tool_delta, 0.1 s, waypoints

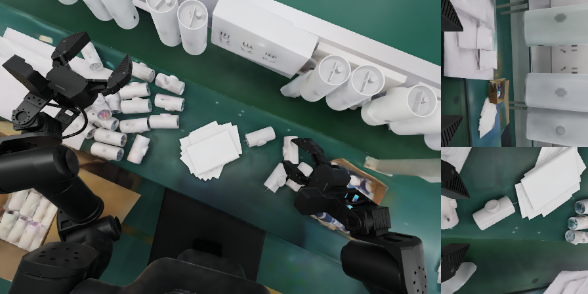R 203 641 34, -35 77 54, 24 -48 84, 65. L -255 501 287, 45 25 86, 88 2 -47, 108. Camera 764, 0 100 8, 100 0 0

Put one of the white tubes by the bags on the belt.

R520494522506494487501
